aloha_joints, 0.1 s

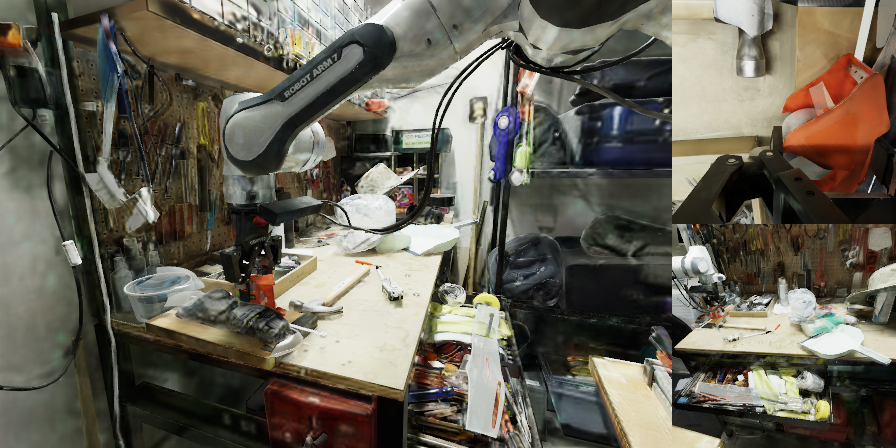R joints 1 40 3 -81 -3 123 4, 728 48 55, 0 0 -100, -2 100 0, 61. Camera 321 485 291, 47 -86 -19, -88 -47 -2
[0.022, 0.705, 0.059, -1.405, -0.059, 2.141, 0.063, 0.69]

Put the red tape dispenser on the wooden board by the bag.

[0.022, 0.705, 0.059, -1.405, -0.059, 2.141, 0.059, 0.24]
